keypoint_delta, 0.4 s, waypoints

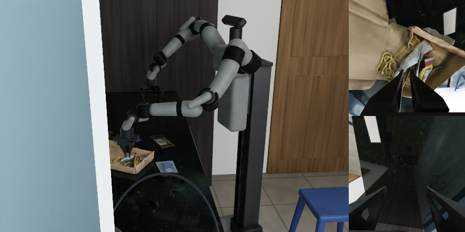R -129 699 2166, 2 100 1, -94 3 -35, 90. L -212 790 1650, -1 100 0, 100 1 -2, 14. Camera 827, 0 34 94, 100 0 0

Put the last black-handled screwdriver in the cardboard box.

R500501501495500497503499501 L499492501505499499496500498
